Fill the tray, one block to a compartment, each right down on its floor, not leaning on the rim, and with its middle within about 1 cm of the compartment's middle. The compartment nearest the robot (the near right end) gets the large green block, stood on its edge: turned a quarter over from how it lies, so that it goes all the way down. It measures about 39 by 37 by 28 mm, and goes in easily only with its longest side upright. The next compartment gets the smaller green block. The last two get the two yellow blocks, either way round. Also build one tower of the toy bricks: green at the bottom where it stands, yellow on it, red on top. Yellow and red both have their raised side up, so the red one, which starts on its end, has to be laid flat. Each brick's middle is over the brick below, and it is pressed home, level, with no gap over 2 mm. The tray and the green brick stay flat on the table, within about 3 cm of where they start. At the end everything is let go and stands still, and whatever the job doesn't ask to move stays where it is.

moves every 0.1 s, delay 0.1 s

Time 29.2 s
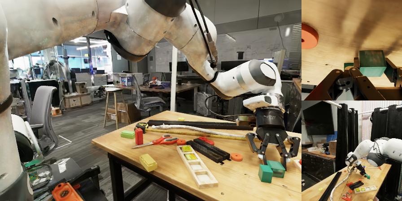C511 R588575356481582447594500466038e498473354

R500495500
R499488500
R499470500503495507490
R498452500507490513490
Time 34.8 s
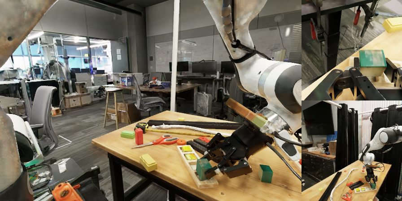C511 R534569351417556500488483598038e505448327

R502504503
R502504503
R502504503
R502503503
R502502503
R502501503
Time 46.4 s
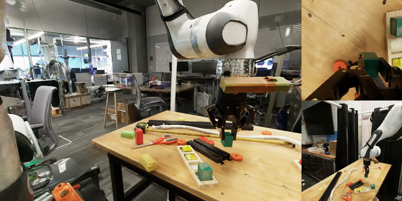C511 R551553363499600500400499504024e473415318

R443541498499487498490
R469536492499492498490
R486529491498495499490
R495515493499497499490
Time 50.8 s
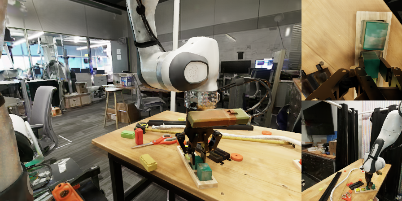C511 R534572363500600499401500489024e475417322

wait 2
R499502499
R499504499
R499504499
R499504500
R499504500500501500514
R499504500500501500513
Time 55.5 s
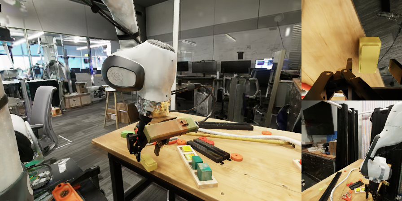C511 R496572371488597523411500455057e461412323

R502513503499499500488
R503507503500500500481
R503502503500500499490
R503501502500500499460
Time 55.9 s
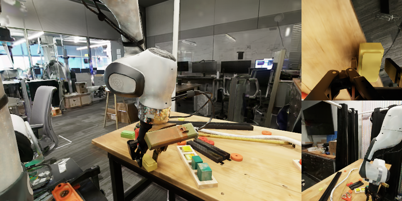C511 R496576371488597522411499455041e465415326

R502500501500500499463
R501500501500500500464
R501500500500501500468
R501501499500501500468
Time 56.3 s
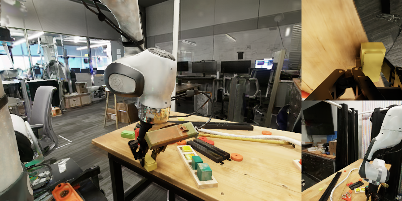C511 R496576372488597522411500454032e465415326

R501501499500501500468
R500492500
R500484500
R498461505500496500490
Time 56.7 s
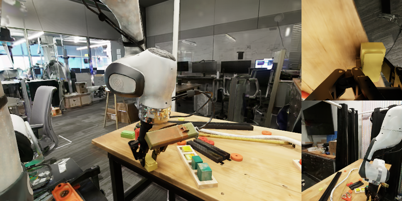C511 R496576372488597522411500455032e465414325

R495440508500492500490
R483427526500487500490
R470422541499482500490
R458440559499478500490
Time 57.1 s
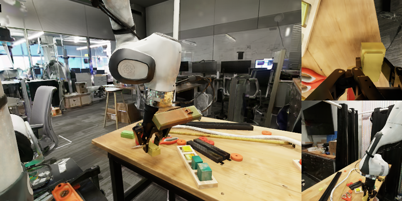C511 R498564378487597521416500445032e458411320

R453460572498475500490
R453481580498474501490
R455496584497474502490
R460512585497475503490
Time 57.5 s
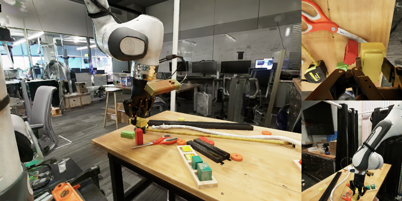C511 R486550400484597518434503425032e450409317

R463525586497477503490
R473542567497483503490
R481555548496487503490
R491551526496493502490
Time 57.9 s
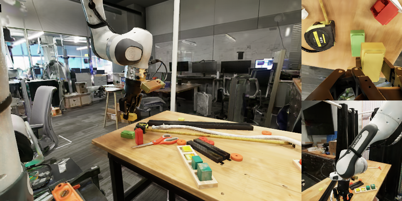C511 R475555423479597514453503412032e458415331

R498542513497497501490
R501525506
R502511502
R502502501
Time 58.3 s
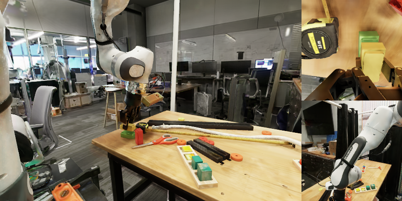C511 R473567428475596511456499410032e465423341

R502498499499498497490
R502498498499498497490
R501499497499498498490
R500499497
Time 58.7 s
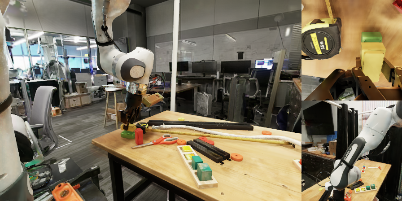C511 R473567429476596511457500410032e466423342

R500498497
R499498497
R499498498
R499497498
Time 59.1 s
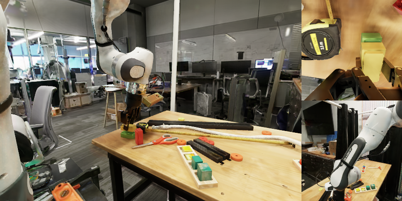C511 R473568429477597511458500409032e465423342

R500498498
R500498497
R499499497
R499500497
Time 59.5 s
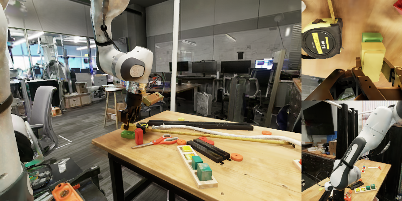C511 R474567429477597511458500409032e465423342

R498500497
R498500497
R499500498
hold
hold
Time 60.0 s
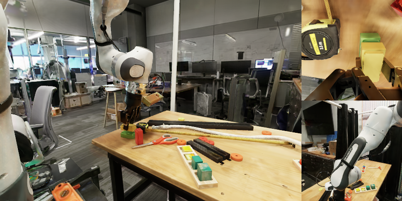C511 R473567428477597511457500410032e465423342

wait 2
R500504500
R499507500
R499510500
R500513500
R501512502
R501511503
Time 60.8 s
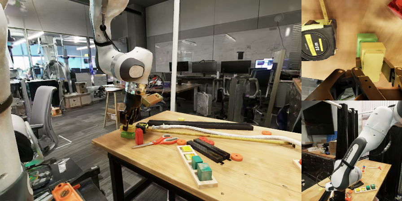C511 R473568427476597510457499410032e465423342

R502509505
R502508505
R503508505
R503508506
R503507506
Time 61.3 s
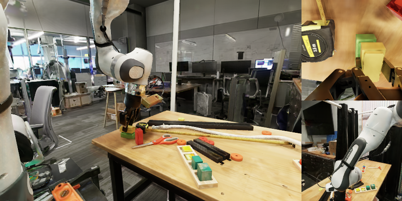C511 R472569426476597509457498410032e465423342

R502506505
R501503505
R501501504
R500501503
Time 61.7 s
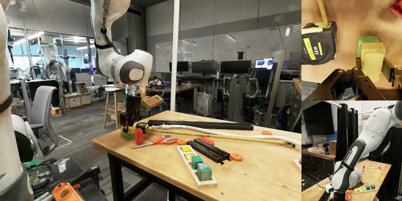C511 R473570427477597510457499410032e466424343

R500501502
hold
hold
hold
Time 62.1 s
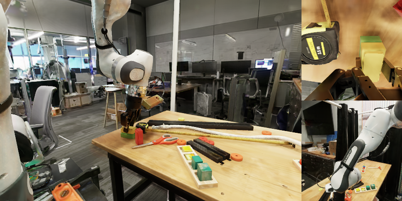C511 R473570428477597511457500410032e466424343

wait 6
R499504499
R499508499
R499511499
R499514499500499501490
R499514500
R499514500
R499514500
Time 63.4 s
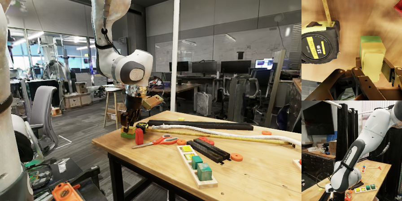C511 R473570428477597511458500409032e466424343

R499514499
R499514499
R499514499
R499514499
R499514499
R500514499
R500514499
R500514499
R500514499
R500514499
R500509500
R500505499
R499501499
R499498499
R499498499
R500498498
R500497499
R500497499
R500497499
R500497499
R500497499
R500497499
R500497498
R500497499
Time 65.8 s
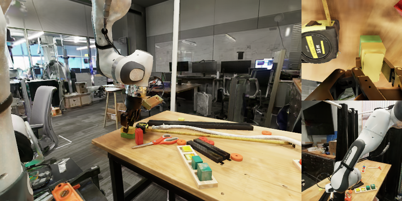C511 R473570428476597511458500409032e466424343

R500497499
R500497499
R500497500
R500497500
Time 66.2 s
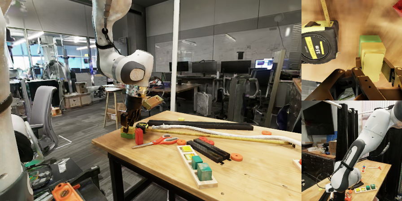C511 R473570428476596510458499409032e467424343

R500500500
R500503500
R500506500
R500508500
R501511500
R501513500
R501513500
R501513500
R501513500
R501513500
R501513500
R501511500
R500500500
hold
